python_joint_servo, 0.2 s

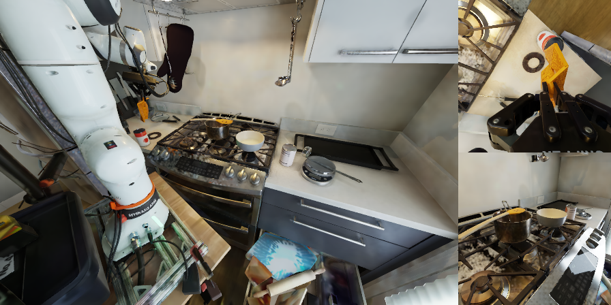R joints 0 1 58 -117 17 134 -8, 293 555 320, -6 35 -94, -82 52 25, 13. Camera -13 -456 570, 58 56 -59, 68 -73 -2
arm.servo_j([0.005, 0.022, 1.017, -2.043, 0.292, 2.336, -0.145])
arm.gripper.move(0.013)

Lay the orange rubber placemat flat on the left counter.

arm.servo_j([0.112, 0.187, 1.014, -1.947, 0.068, 2.355, 0.035])
arm.gripper.move(0.000)
